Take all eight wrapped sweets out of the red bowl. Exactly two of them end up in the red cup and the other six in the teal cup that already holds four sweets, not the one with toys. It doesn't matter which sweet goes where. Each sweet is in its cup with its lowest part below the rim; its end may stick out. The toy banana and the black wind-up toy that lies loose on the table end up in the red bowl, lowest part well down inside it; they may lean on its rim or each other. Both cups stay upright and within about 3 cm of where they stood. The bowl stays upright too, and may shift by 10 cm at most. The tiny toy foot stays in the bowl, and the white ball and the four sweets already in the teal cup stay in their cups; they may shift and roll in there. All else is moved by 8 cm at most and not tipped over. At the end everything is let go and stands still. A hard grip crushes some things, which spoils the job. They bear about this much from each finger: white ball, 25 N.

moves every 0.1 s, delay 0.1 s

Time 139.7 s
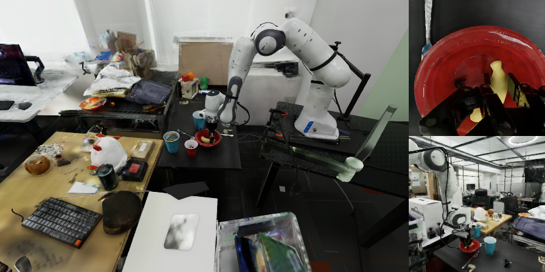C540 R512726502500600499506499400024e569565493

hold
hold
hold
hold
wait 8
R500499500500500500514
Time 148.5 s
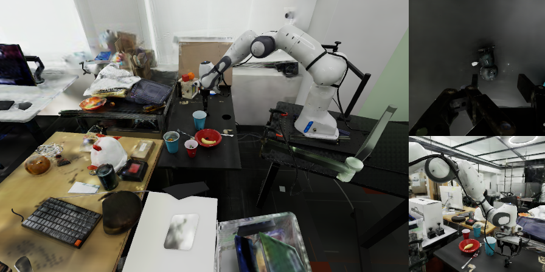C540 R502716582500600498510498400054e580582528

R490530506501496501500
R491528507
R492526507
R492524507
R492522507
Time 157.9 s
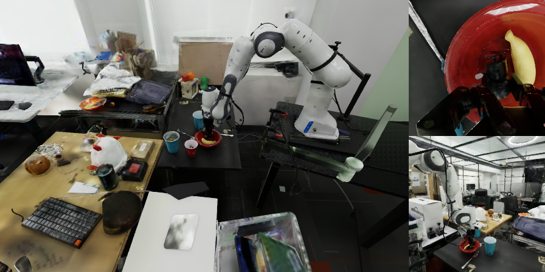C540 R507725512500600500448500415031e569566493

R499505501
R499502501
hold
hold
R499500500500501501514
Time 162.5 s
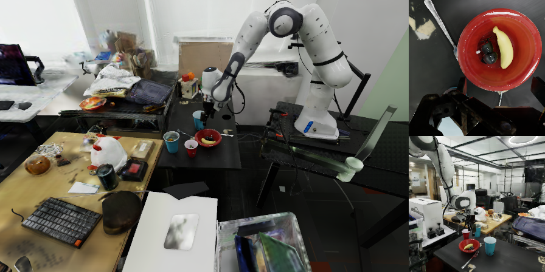C540 R507696512500600500447500415084e580544490

hold
hold
hold
hold
hold
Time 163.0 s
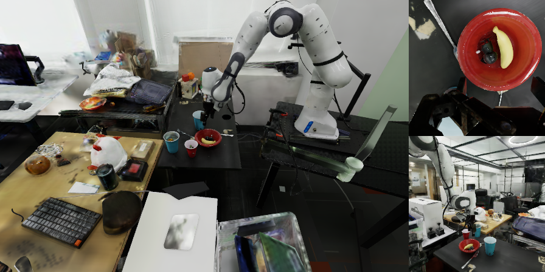C540 R507696512500600500447500415084e580544490

hold
hold
hold
hold
hold
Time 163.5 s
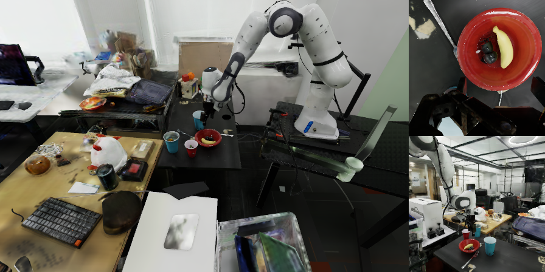C540 R507696512500600500447500415084e580544490

done
